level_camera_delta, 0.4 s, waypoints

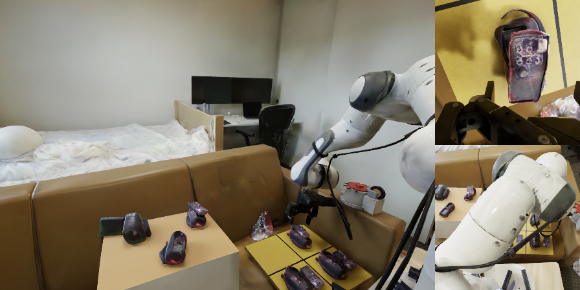R 381 630 848, -16 98 -8, -97 -17 -18, 85. Camera 776, 0 28 96, 100 0 0

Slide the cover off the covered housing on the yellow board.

R499521508501499501500
